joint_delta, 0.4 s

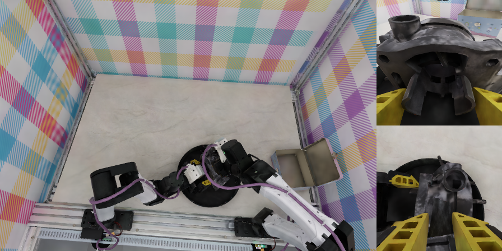R joints 41 61 48 -43 2 6, 220 -126 159, 45 34 -82, 57 -82 -2, 26. L joints -65 107 27 62 -9 -2, 200 -71 67, 53 -79 -32, -84 -55 -2, 75. Camera -90 -10 1000, 48 1 -88, 5 -100 1

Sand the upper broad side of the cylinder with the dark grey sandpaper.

R527474494515524521495 L500500500500500500495
